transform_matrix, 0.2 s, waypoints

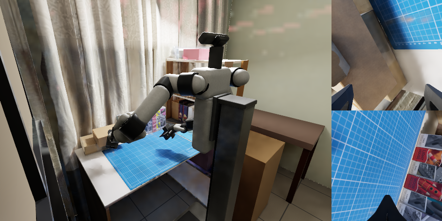R 371 8 101, 67 44 -59, 53 27 80, 0. L 482 335 127, 72 -6 -69, -59 47 -66, 66. Camera -440 664 679, 71 -62 -34, -66 -76 0
right matrix: -0.516 0.529 0.674 0.371 0.856 0.274 0.439 0.008 0.047 0.803 -0.594 0.101; gripper: 0.000
left matrix: -0.364 -0.591 0.720 0.482 -0.882 0.468 -0.061 0.335 -0.301 -0.657 -0.692 0.127; gripper: 0.066

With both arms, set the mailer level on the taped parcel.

right matrix: -0.509 0.530 0.678 0.370 0.860 0.271 0.433 0.005 0.046 0.804 -0.593 0.098
left matrix: -0.450 -0.494 0.744 0.480 -0.703 0.710 0.047 0.322 -0.551 -0.502 -0.667 0.131; gripper: 0.065
